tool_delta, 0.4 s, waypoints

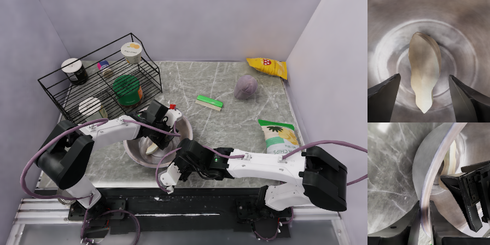R -7 760 292, -61 76 23, -54 -61 58, 15. L -78 812 401, 33 88 34, 70 1 -72, 73. Camera 861, 2 86 51, 100 -2 0

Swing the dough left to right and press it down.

R500500500500500500492 L494501525497501501490
